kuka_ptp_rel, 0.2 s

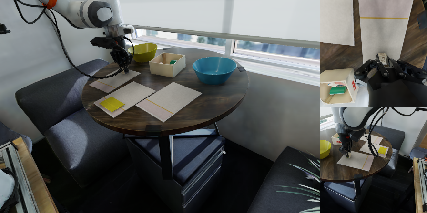R joints 15 28 -1 -100 0 130 6, 642 163 28, 0 0 -100, -13 99 0, 29. Camera 232 -584 382, 51 62 -60, 71 -69 -11

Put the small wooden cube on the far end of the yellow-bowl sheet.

PTP_REL {A1 0.01, A2 -0.10, A3 -0.02, A4 -0.11, A5 0.10, A6 0.08, A7 -0.07}
GRIP(46.1)
